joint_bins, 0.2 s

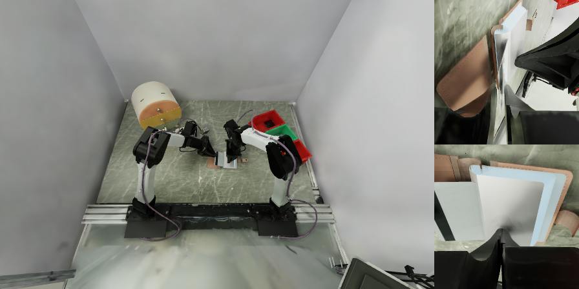R joints 32 110 73 -44 -7 33, 277 -88 33, 8 20 -98, -3 -98 -20, 0. L joints -25 124 66 2 56 -40, 310 -9 36, -5 -90 -43, -2 -43 90, 6. Camera -188 9 956, 52 -3 -85, -1 -100 3

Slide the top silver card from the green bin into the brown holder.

128 129 129 127 127 128 0 128 131 127 132 128 128 12
